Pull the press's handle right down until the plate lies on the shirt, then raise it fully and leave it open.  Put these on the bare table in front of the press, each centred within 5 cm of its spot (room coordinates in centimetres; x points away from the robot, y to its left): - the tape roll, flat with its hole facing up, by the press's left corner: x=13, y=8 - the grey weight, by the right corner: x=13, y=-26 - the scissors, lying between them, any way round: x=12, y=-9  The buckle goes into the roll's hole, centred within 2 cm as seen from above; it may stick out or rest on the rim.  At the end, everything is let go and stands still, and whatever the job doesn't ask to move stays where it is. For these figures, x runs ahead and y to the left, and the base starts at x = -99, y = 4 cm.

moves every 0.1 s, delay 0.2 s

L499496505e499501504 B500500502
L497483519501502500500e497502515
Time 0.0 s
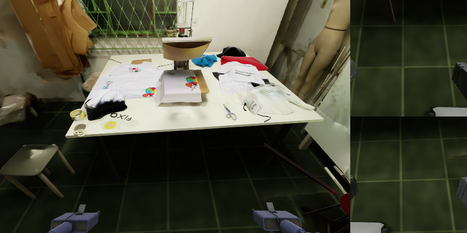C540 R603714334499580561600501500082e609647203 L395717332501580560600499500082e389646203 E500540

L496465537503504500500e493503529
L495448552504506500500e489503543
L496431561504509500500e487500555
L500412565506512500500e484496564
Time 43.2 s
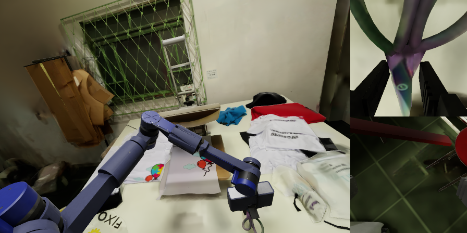C525 R643723226544580542568501427082e551655133 L533675359499599513400500495025e457570380 E548531

L418525523500484501490e409554506
L418518528503484501490e413541497
L430510527505486502490e428525493
L453505518504491502490e456513493
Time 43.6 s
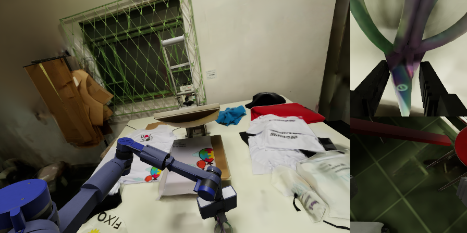C525 R643723227544580542568501427082e551655133 L496685370496599514405500470025e423591384 E548531

L481502506501497501490e482504497
L496501500
hold
hold
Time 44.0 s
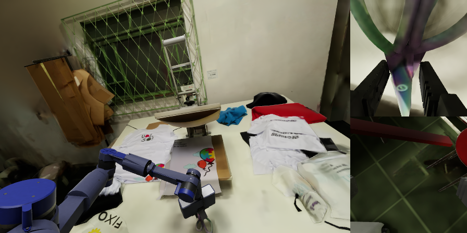C525 R643723227544580542568501427082e551655133 L488686373494599516406500465025e411595383 E548531

hold
L501506501
L501512501
L501513500
L500513499
L500514499
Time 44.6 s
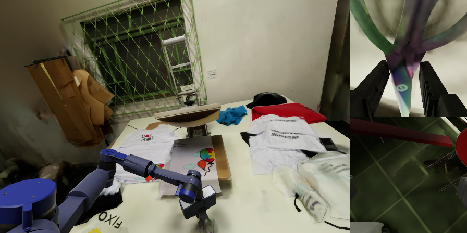C525 R643723227544580542568501427082e551655133 L489689373494599516406500465025e411596382 E548531

L500514500
L500508500500500500515
L500502499500500500515
L501500500500500500510
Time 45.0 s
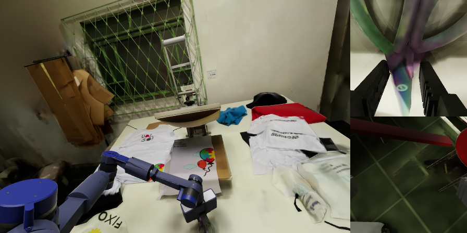C525 R643723227544580542568501427082e551655133 L489694373494599516406500465029e412598382 E548531

hold
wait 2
L498488500
L496475500
L481472501
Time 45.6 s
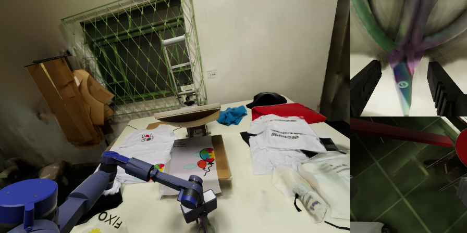C525 R643723227544580542568501427082e551655133 L489693372494599515406500465039e410597382 E548531

L467473502
L462474503
L461475502
L461476502
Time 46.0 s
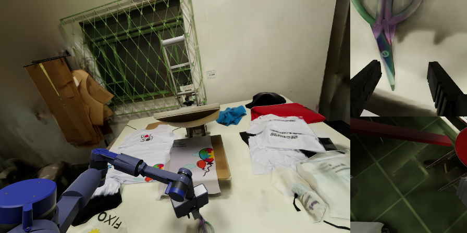C525 R643723227544580542568501427082e551655133 L477680373494599515406500465039e398591381 E548531

L460476503
L461476503
L461475503
L461475502
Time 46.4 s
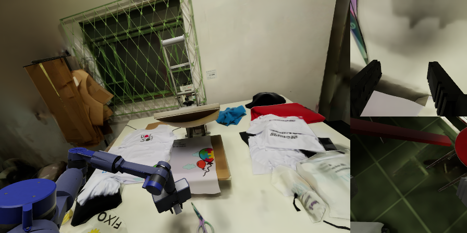C525 R643723227544580542568501427082e551655133 L459668374494599515406500465039e378582376 E548531

L461476502
L477487502
L494497501
hold
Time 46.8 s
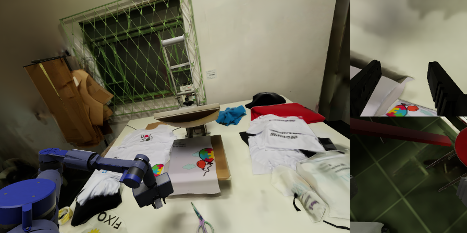C525 R643723227543580542569501427082e551655133 L446660375494599516407500464039e366576371 E548531

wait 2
L496500505e498498498
L486502518501497502500e492495495
L471503535501492504500e487491491
L456502549501489505500e480487486
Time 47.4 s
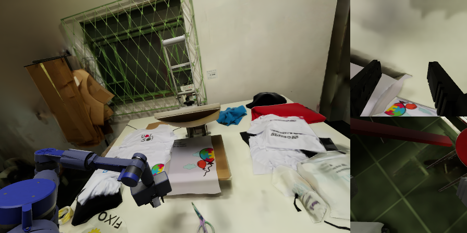C525 R643723227544580542568501427082e551655133 L444661378493598516407499464039e363574369 E548531

L439500559501485505500e475485480
L422498563501482504500e471485474
L405496560501480504500e469486468
L391494552501478502500e468489463
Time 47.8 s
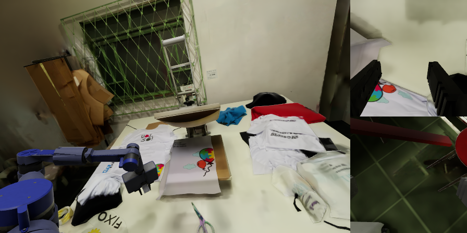C525 R643723227544580542568501427082e551655133 L413661406481597514419493442039e352568358 E548531

L379493541501476500500e468493458
L371495524501476498500e470497455
L369498506501476496500e473501453
L371501487502476496500e476506452
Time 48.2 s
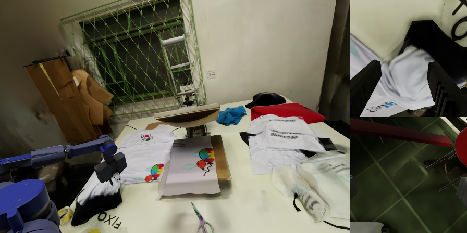C525 R643723227544580542568501427082e551655133 L360659421478597508443493418039e339566341 E548531

L381506472502478496500e481509454
L395510461502480495500e485511458
L412513455502482496500e489512462
L431514456502486497500e493511469
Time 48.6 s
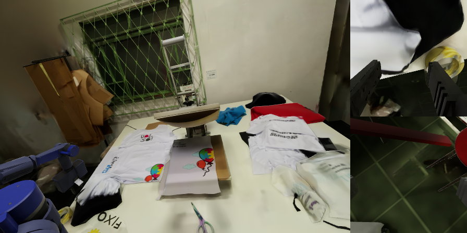C525 R643723227544580542568501427082e551655133 L310662409482598504470498405039e331569324 E548531

L451511464501490497500e495509477
L472507478500494498500e498506488
L491503493e499502495
hold
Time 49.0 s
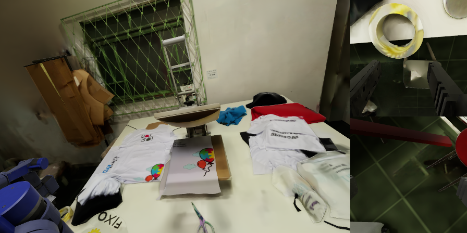C525 R643723227544580542568501427082e551655133 L292666396485599503483500401039e329572315 E548531

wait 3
L501512497e500504500
L503537493500500497500e502515503
L505554490499500495500e504523506
L506544493500500496500e504519506
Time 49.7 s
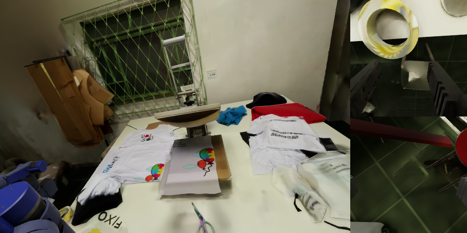C525 R643723227544580542568501427082e551655133 L293677395488599503482500402039e329575315 E548531

L504518498e502508502
L501503500
hold
hold
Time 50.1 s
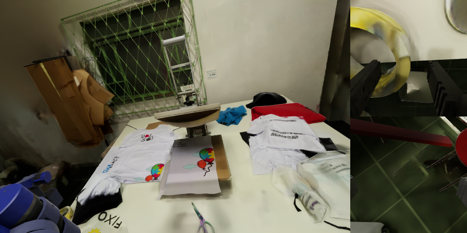C525 R643723227544580542568501427082e551655133 L294685393491600502482501402039e330580316 E548531

hold
L499504500
L499509500
L500510500
L501510501
L501510501
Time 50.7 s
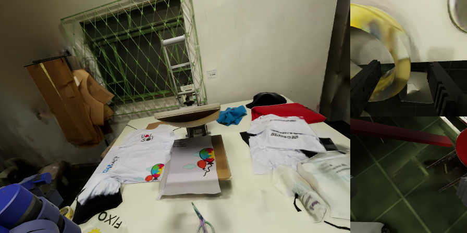C525 R643723227544580542568501427082e551655133 L294688393491600503483501402039e331581317 E548531

L500510500
L500505500500500500461
L501501501499500500461
L500500500499500500475
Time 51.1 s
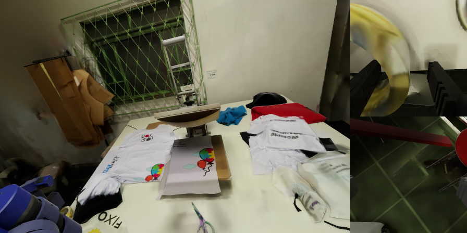C525 R643723227544580542568501427082e551655133 L294691393491600503483501402025e331583318 E548531

L500500500500500500485
L500500500500500500485
L500500500500500500485
L500487500
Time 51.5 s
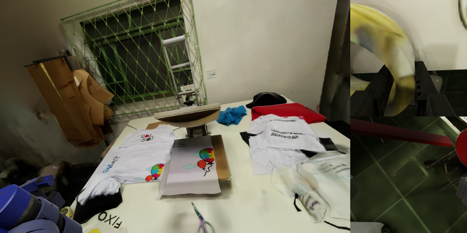C525 R643723227544580542568501427082e551655133 L294691393491600502483501402016e331581318 E548531

L500474500
L504463497
L509455494
L521461486
L533470481
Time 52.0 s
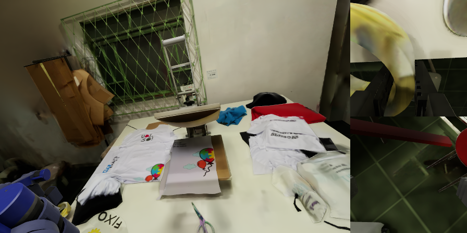C525 R643723227544580542568501427082e551655133 L297676393491600503482501402016e329576312 E548531

L536472479
L536472480
L536472480
L536472480
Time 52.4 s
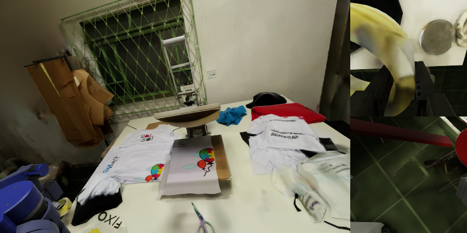C525 R643723227544580542568501427082e551655133 L315662384491600502483501402016e327566299 E548531

L537472480
L537472480
L537472480
L537472480
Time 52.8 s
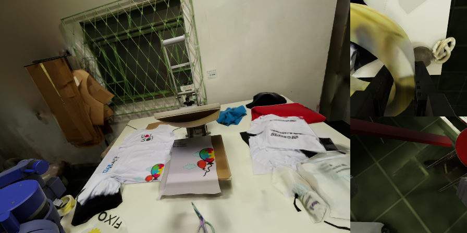C525 R643723227544580542568501427082e551655133 L330651376491600502482501402016e327560291 E548531

L520484489
L503497497
hold
hold
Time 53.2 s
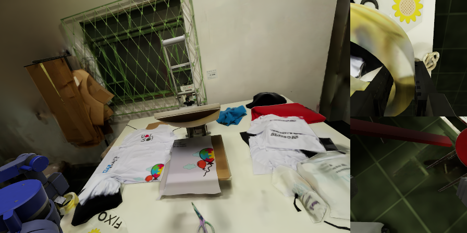C525 R643723227544580542568501427082e551655133 L339644371491600502482501402016e327557287 E548531

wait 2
L504502504500503500490e500500505
L514506514500510501490e498501517
L528512526499521501490e498502534
L543519536499531501490e499504549
L557524541499537501490e503506560
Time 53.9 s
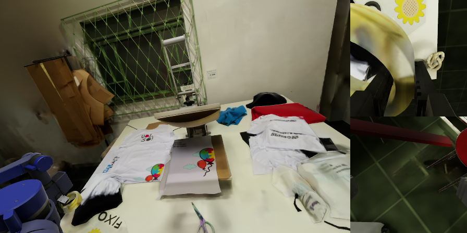C525 R643723227544580542568501427082e551655133 L345647377490599503466500406016e327558295 E548531

L570527540498543501490e508508569
L582530536498548501490e515510575
L591531529499550500490e523511576
L597531519499550500490e530512574
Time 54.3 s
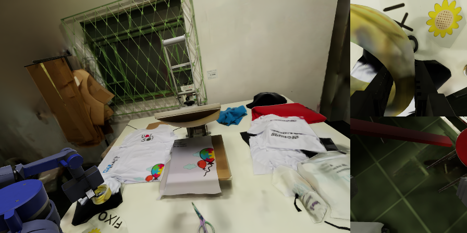C525 R643723227544580542568501427082e551655133 L374658394492599507416497446016e331561321 E548531

L596530508499549499490e535514569
L591527498499546498490e538514560
L582523490500540498490e538513551
L568519486500533498490e534511540
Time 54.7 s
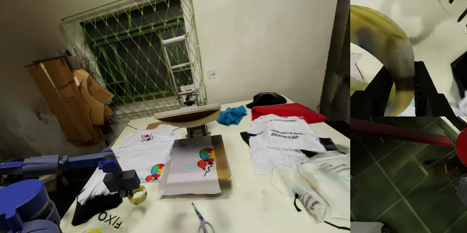C525 R643723227544580542568501427082e551655133 L415671398500600510402499518016e344566349 E548531

L550514486500525499490e527509529
L529508490500515499490e517506516
L510503496499505499490e506502505
hold
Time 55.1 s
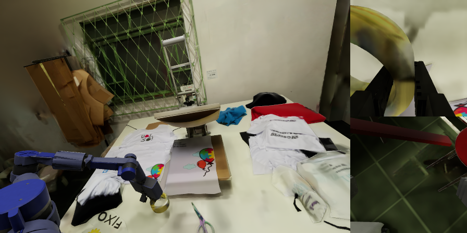C525 R643723226544580542568501427082e551655133 L437677393506599509416501554016e355569363 E548531

hold
hold
hold
L500506500
